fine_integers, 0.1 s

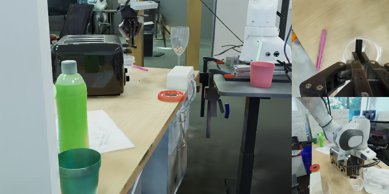R 534 -59 137, -4 -2 -100, 62 78 -4, 10. Camera 355 1415 344, 7 -95 -29, -100 -8 0
53425,-5872,13712,-10214,-29339,540,989

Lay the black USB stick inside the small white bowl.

55798,-5915,11972,-10548,-29482,26,0
